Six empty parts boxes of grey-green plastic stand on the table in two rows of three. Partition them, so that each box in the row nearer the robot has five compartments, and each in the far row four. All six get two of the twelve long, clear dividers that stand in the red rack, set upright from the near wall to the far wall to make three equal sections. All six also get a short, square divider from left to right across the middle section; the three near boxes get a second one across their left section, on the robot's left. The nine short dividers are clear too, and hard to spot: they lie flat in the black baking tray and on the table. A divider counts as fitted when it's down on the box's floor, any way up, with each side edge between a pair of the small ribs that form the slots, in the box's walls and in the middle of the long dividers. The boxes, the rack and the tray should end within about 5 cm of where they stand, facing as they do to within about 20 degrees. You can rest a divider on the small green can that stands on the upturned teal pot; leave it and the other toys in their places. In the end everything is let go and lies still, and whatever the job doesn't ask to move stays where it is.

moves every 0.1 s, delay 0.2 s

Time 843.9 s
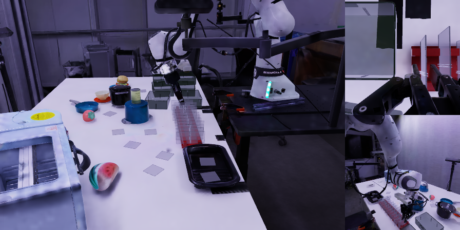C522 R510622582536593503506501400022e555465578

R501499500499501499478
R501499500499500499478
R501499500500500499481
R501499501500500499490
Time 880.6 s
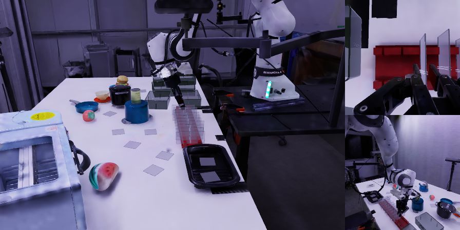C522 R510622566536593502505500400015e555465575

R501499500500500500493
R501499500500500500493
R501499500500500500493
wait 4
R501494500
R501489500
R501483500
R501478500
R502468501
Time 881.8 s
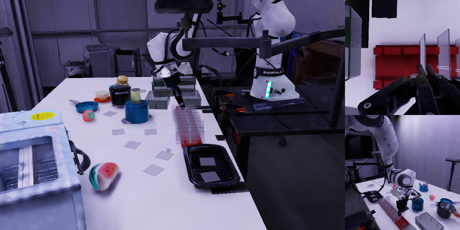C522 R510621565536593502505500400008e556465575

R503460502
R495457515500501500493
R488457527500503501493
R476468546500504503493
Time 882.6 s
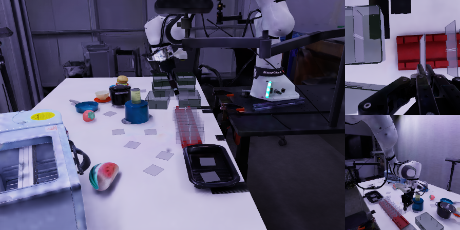C522 R501606577530595500499500400008e564459579

R450503570500504504493
R453506562500503503493
R455507555500502503493
R461513545
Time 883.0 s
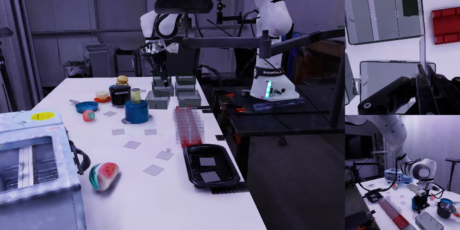C522 R489604600523597499492500400008e561461586

R466517537500501501493
R476524523
R484528512
R489523505
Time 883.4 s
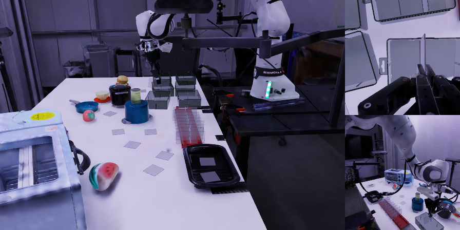C522 R480606614520598499489502401007e555466590

R490516502
R491509502
R491504501
R491503501
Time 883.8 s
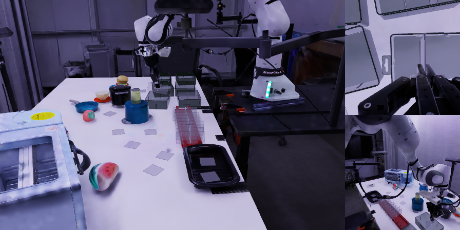C522 R479611615521598500489502401007e551469591

R492503501
R494503501
R496504501
R499503501
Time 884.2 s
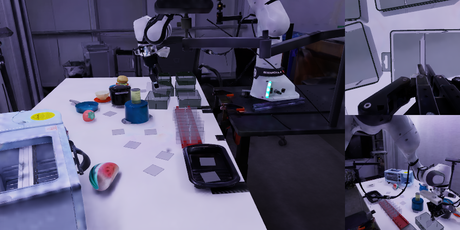C522 R477611615520598499489501401007e550470591

hold
hold
R501498500
R501497500
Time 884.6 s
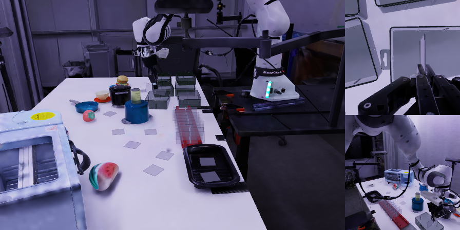C522 R476613616520598499490501401007e549471591

R502498500
R502498499
R502498499
R502498499
R502498499
R501498499
R501498499
R501498500
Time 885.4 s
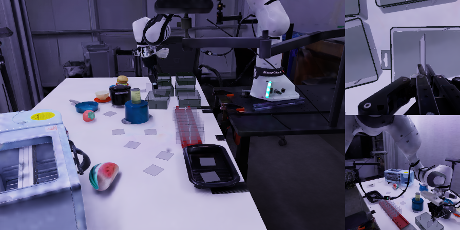C522 R476612616521598499490501401007e549471591

R501498500
R501498500
R501498500
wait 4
R504501499
R507502499
R510502498
R509502499
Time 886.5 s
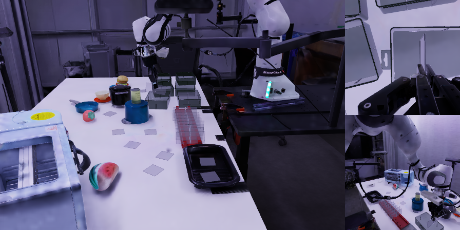C522 R476612616521598499490501401007e550471591

R509501499501500500493
R509501499
R509502500
R508503500501500498493
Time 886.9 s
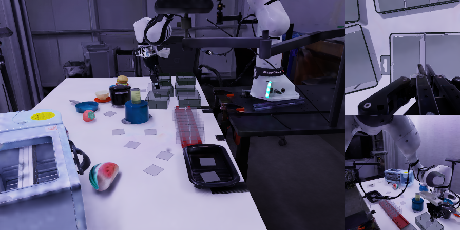C522 R479613615522598498490500401007e550470591

R505504501501500496493
R502504501501500493493
R498506502501500491493
R493508503501499490493
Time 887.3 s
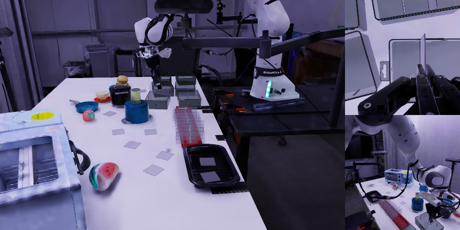C522 R482613615524597497489500401007e550470591

R490512504502499490493
R489516505502499493493
R489518505503499495493
R491516505503499496493
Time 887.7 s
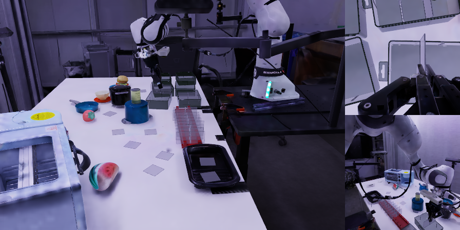C522 R482612614533594495489499401007e548472591

R493513505503499497493
R493510504503499498493
R494508504503499499493
R494507504503499499493
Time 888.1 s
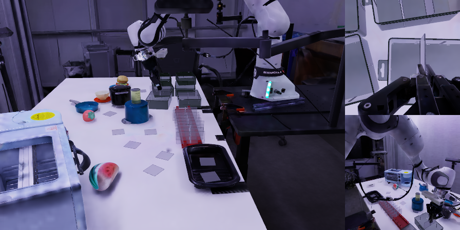C522 R481614614535593495489499401007e546475592

R495508504503499499493
R495507503503500499493
R496506502
R497504501
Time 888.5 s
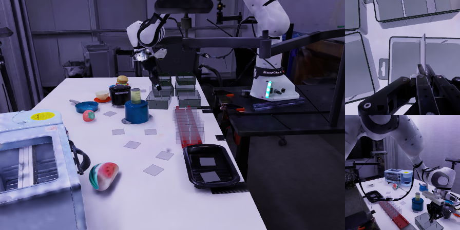C522 R481615615536593496490500400007e545476592

hold
hold
R501498501
R501498501
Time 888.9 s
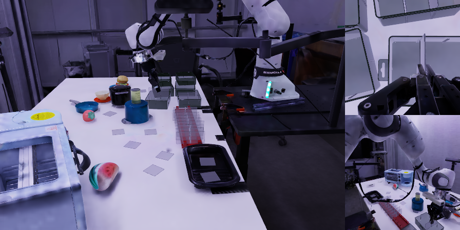C522 R480616615536593498490502401007e543478592

R502498501
R502498500
R502498499
R502498499
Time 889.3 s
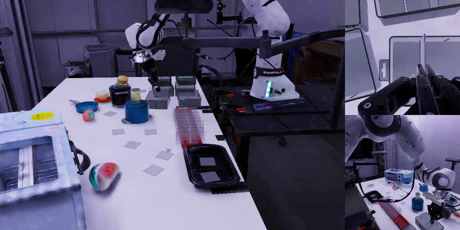C522 R480616616536593498490502401007e543478592

R502498499
R502498499
R502498499
R502498499
R502498499
R502498499
R502499499
R502499499
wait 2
R500503500
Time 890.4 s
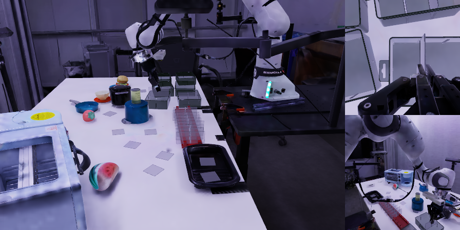C522 R480616615537593498490502401007e544478592

R499507501
R498509501
R498508501
R498508501
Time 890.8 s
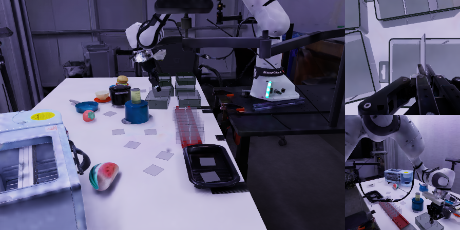C522 R481616615537593498490502401007e544477591

R497508501
R497507502
R496507502
R496507502
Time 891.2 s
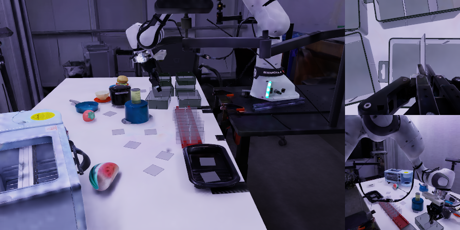C522 R481616615537593498490502401007e544477591

R496507502
R496507502
R496506501
R497504501
R497502501
R497500500
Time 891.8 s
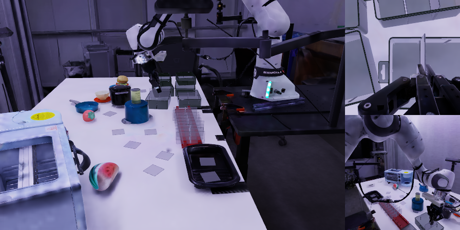C522 R481618615537593498490502401007e543478592

R497499500
R497499500
hold
hold
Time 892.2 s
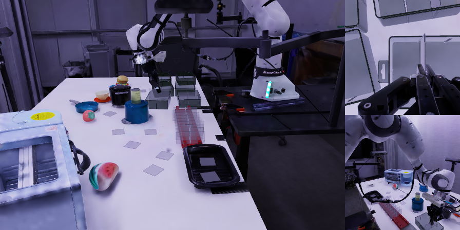C522 R480618616536593498490502401007e543478592

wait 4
R500502500
R499504500499500500493
R499507501499500501493
R498507500
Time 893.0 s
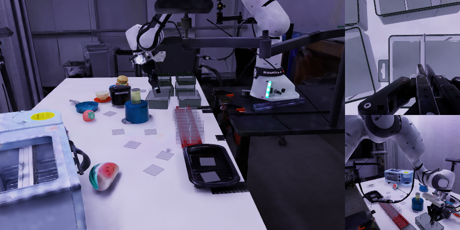C522 R480618616536593498490502401007e543479592

R498509500
R497510499
R496511499
R496509498
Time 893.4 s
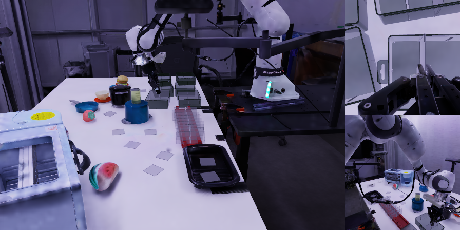C522 R480620616537593498490502401007e542480592

R497510498
R497510498
R498511497
R498509497
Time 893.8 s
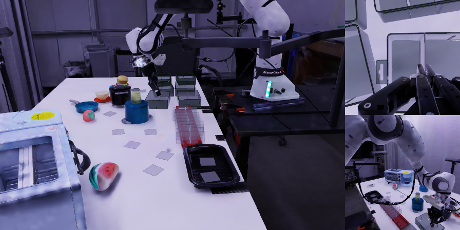C522 R480622616537593499490502401007e541481592

R497506497
R497504497
R496503497
R497503497
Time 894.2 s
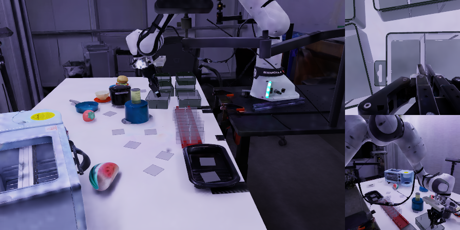C522 R480624617537593499490503401007e540482592

R497503497
R497503497
R497503497
R498503497
R498503497
R499503497
R499503497
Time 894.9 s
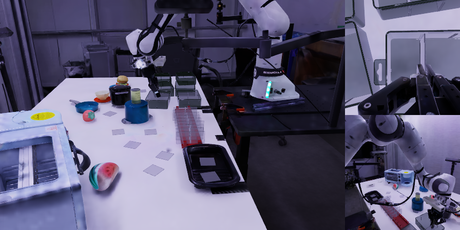C522 R480624617536593498490502401007e540482593

R499503497500499500515
R499503498500499500515
R500503498500499500515
R501501499500500499506
R502498501
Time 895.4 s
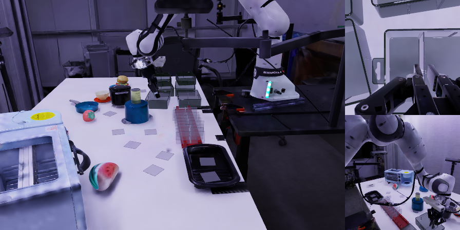C522 R479625616535594498490501401019e540483593

R501496502
R501496502
R501496502
R502497502
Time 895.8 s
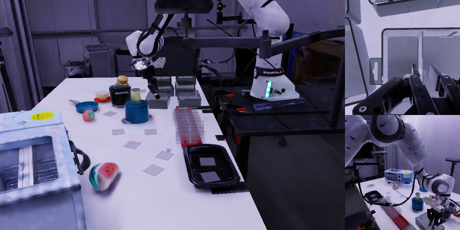C522 R479626615535594498490501400022e540483593

R503497501
R503497501
R503490501
R502484500
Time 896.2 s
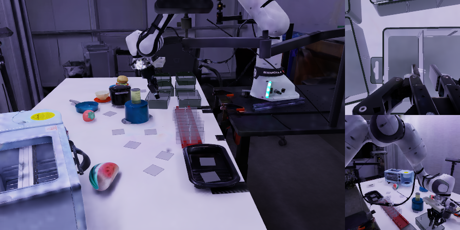C522 R479625616535593498490501401022e540483593

R501474500
R502466499
R509463487500499500500
R516464476500498500500
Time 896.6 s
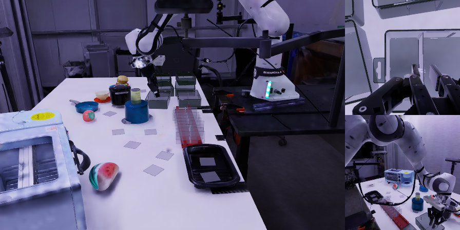C522 R479622616536593497490501401022e541482592

R529474456501496500500
R540484440501495500500
R549491426501495500500
R553495420502495502500
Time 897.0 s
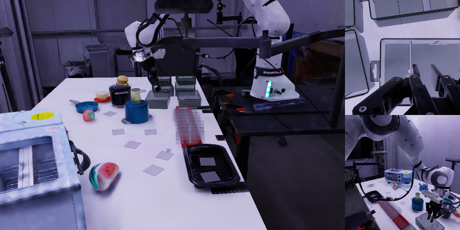C522 R481614610537593497492500400022e545476590

R553496421502495503500
R553495424502495503500
R549494432501495503500
R545494438501496503500
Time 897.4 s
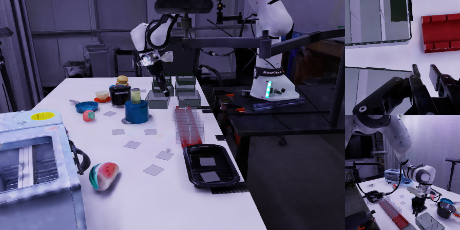C522 R493614586539592499499499400022e551468582

R539494447501498504500
R535495453501499504500
R528499463501500504500
R523503470501500503500
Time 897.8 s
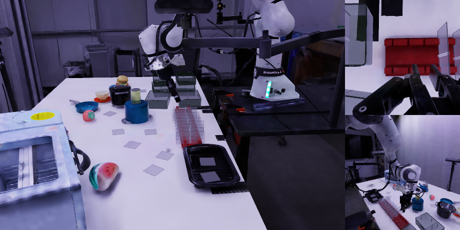C522 R505613567540592501504499400022e557464576

R515503482501501503500
R510502491501501503500
R505500496501502504500
R504499497501502504500
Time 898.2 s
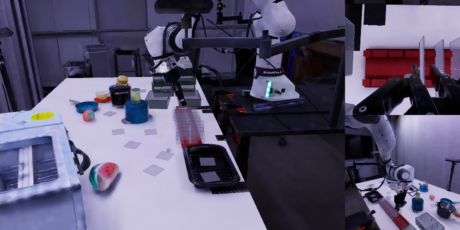C522 R511614558540592502506499400022e559462574

R504499497501502503500
R504499497501502503500
R504498497
R503497498
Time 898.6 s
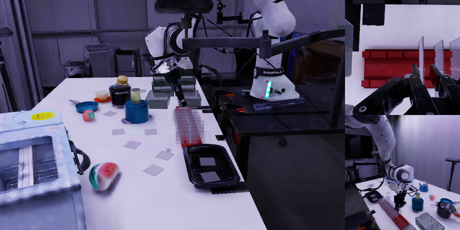C522 R511614558539592502505500400022e559462574

R502497499
hold
hold
hold
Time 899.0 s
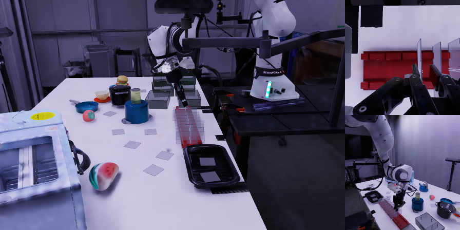C522 R512614557537593502504500400022e561461574

R499502500
R499502500
R499502500
R499502500
R499502500
R499502500
R499502500
R499502500
R499502500
R499502500
R499502500
R499502500
R498501500
R498501500
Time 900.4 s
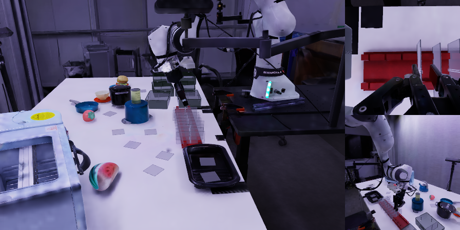C522 R512614557537593502504501400022e561461574

R498500500
hold
hold
hold
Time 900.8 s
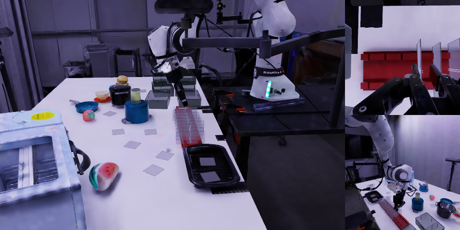C522 R512614557537593502504501400022e561461574

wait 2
R499502501499499501500
R497505500
R496507500
R498509501
R499510501
R500510501
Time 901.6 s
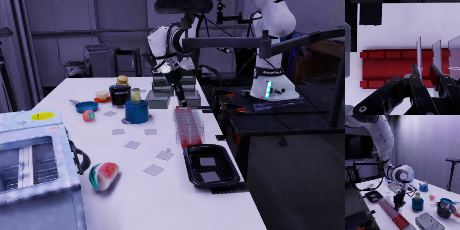C522 R511615557536593502504500400022e560462573

R500510501
R501510502
R501509502
R501509502
